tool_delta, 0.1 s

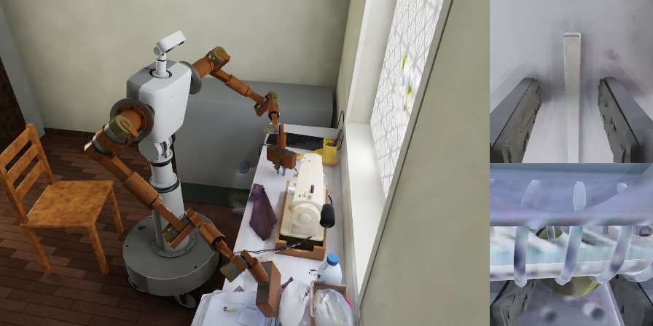R 125 1113 752, 42 91 2, 14 -8 99, 30. L 196 1150 1592, 5 100 7, -80 0 60, 26. Camera 1163, 0 56 83, 100 0 0

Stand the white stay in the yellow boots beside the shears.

R500500500500500500492 L500500500500500500496
